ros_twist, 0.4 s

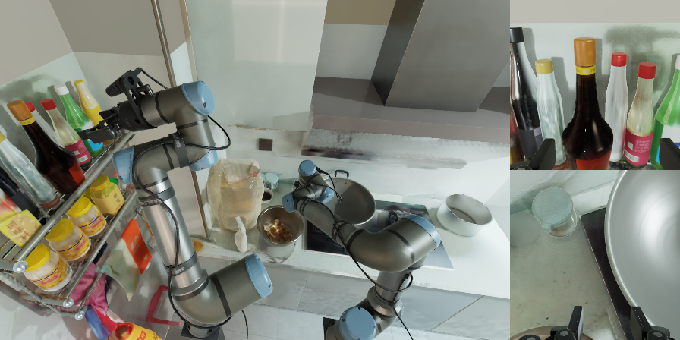R 606 -126 248, 38 -15 -91, -35 -94 0, 45. L 134 510 916, -5 96 -26, 100 5 1, 87. Camera -345 25 1255, 73 10 -67, 14 -99 0

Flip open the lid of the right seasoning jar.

right_twist: {linear: {x: 0.153, y: 0.087, z: -0.119}, angular: {x: 0.02, y: 0.01, z: -0.18}}
right_gripper: {position: 0.036}
left_twist: {linear: {x: 0.000, y: 0.000, z: 0.000}, angular: {x: 0.00, y: 0.00, z: 0.00}}
left_gripper: {position: 0.087}
